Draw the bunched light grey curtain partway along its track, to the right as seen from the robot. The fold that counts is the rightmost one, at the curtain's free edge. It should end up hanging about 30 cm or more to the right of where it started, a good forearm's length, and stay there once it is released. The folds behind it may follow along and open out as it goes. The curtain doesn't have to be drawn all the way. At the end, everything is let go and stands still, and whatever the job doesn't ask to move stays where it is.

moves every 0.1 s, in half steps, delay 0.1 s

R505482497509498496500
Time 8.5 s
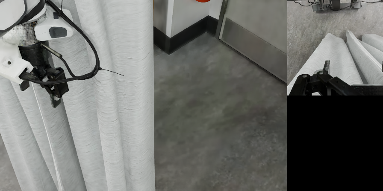C551 R448655372496599489415502552088e398578270

R507466495520496492500
R515448485529494488500
R518446481533492486500
R526446483535490487500
R528448483535492487500
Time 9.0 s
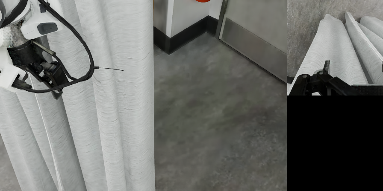C551 R452644370506599511412500548088e392581256

R530448484535492487500
R530450486533492486500
R531450486533492486500
R533450488535490487500
R533450488535490487500
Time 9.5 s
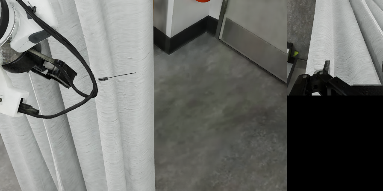C551 R460629366516589542409497541088e385588239

R535450489535490487500
R536450495535492487500
R537450497535492487500
R538452504535490487500
R539452508535490487500
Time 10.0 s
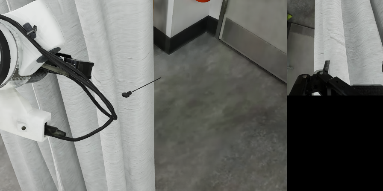C551 R471615364522569569406498533088e386596227

R528470514527492489500
R515486517516496493500
R507492516511498496500
R510492512509498498500
R510494512509496498500
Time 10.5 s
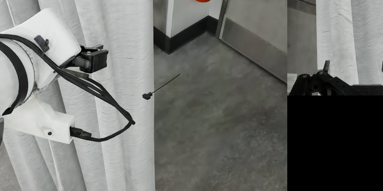C551 R476609368523553581404499528088e393598222

R510492512509498496500
R510492512509498496500
R506498509507498497500
R503498505
hold
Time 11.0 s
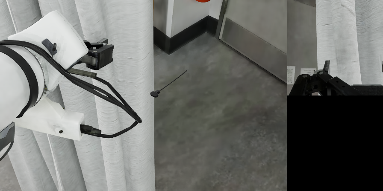C551 R478607370523547585403500526088e397598222

hold
hold
R507498514
R511498527
R512500533
R509500526
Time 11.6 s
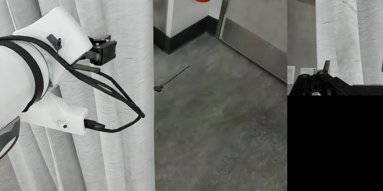C551 R479607373523547585403500526088e399596224

R507498516
R507498514
R507500516
R507500516
R505500513500500500460
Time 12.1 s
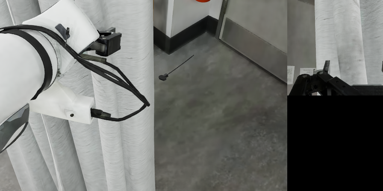C551 R481607378523547585403500526088e402593227

R506498511500500500460
R503500507500500500460
R501500504500500500460
R502500502500500500460
R502500500500500500460
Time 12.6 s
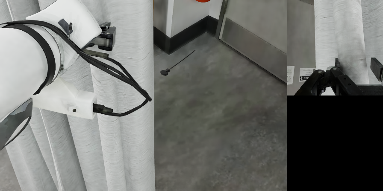C551 R481607379523547585404500526053e403592229

R494500499500500500460
R494500499500500500460
R494500499500500500460
R494500499
R494500499
R494500499
R494500499
R494500499
R494500499
R507500485
R519500469
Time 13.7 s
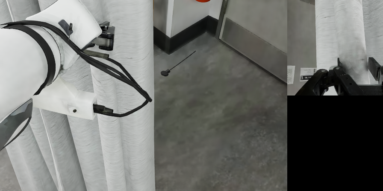C551 R482607379524547585404500527048e403592228

R537500448
R545500440
R543500441
R542500443
R543500441
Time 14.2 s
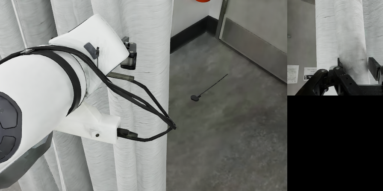C551 R492607368524547585404501527048e403596224

R545500440
R530500455
R529500457
R535500450
R548500436
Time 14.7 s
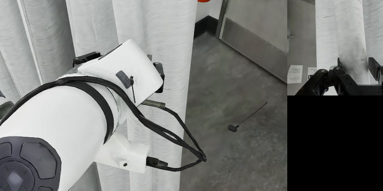C551 R502607356524547585404501527048e404599220

R533500450
R527500457
R533500450
R548500434
R533500450
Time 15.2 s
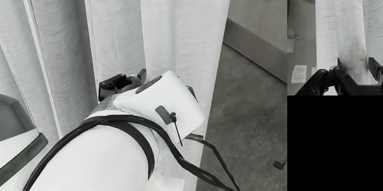C551 R513607344524547585404501527048e406602218

R527500457
R533500450
R548500434
R535500448
R530500455
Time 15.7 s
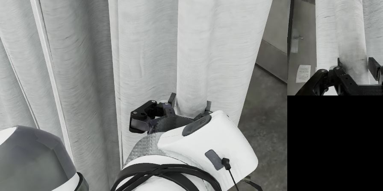C551 R524607332524547585404501527048e409604216

R533500450
R546500436
R533500448
R523502460
R519502465
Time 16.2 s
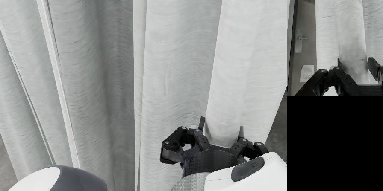C551 R533607321524546585404501527048e412605215

R522502462
R519502465
R512502474
R509502477
R507502477
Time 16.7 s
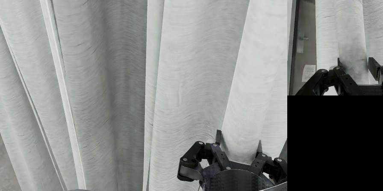C551 R538607316524546585404501527048e415606215

R507502477
R507502477
R507502477
R504502480
R501502486
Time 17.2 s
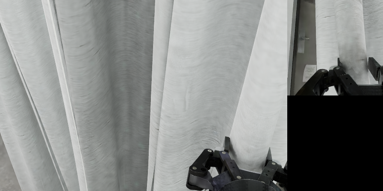C551 R540607313524546585404501527048e416606215

R498502489
R498502489
R498502489
R498502489
R498502489
R498502489
R498502489
R498502489
R498502489
R498502489
R498502489
R498502489
R498502489500500502527
R498502489500500502527
R498502489500500502527
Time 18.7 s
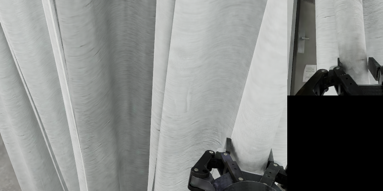C551 R540607312524546585404500527052e416606215

R499500494500498502519
R502502502500498500510
hold
hold
hold
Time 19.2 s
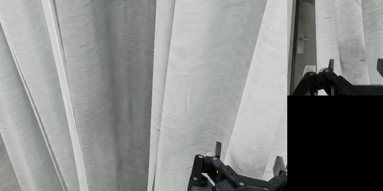C551 R540607311523547586403500526075e416607214

hold
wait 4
R492474470500500500513
R484450441500500500513
R474434419498500502510
R475440425
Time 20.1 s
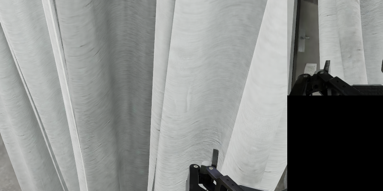C551 R538601303523546586404500526087e414607214

R489468465
R497492493
R502506509
hold
hold
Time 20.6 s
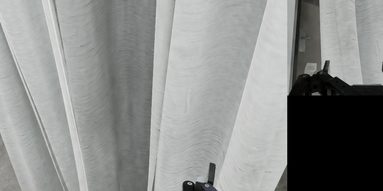C551 R536595297523547585403500526088e412607213

hold
hold
hold
hold
hold
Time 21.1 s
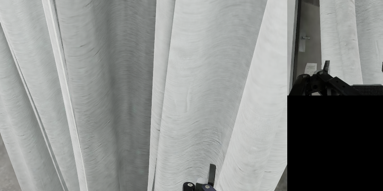C551 R536595296523547585403500526088e412607213

hold
hold
hold
hold
hold
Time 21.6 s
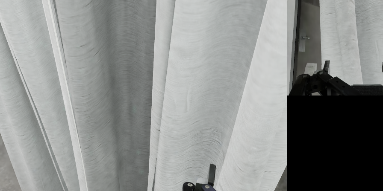C551 R536595296523547585403500526088e412607213

hold
hold
hold
